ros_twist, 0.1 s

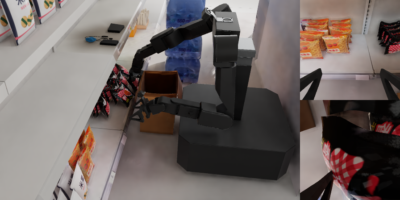R 538 -362 187, 17 -5 -98, 98 -6 17, 50. L 437 232 363, 91 1 -41, 0 -100 -1, 100. Camera 155 1563 1371, 12 -82 -56, -99 -14 0

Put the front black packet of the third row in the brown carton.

right_twist: {linear: {x: 0.002, y: -0.005, z: 0.004}, angular: {x: 0.01, y: -0.02, z: 0.01}}
right_gripper: {position: 0.048}
left_twist: {linear: {x: 0.000, y: 0.000, z: 0.000}, angular: {x: 0.00, y: 0.00, z: 0.00}}
left_gripper: {position: 0.099}
